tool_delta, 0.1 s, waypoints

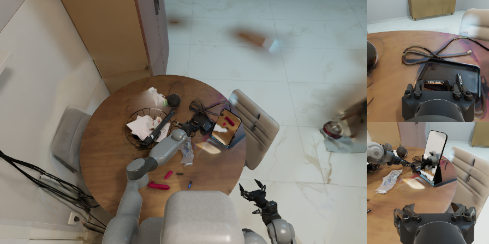R 318 1146 278, -21 56 80, 97 0 25, 89. L 62 1306 742, 39 57 72, 88 0 -48, 55. Camera 1325, -2 87 50, 100 2 0

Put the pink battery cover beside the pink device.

L499502446500500500501
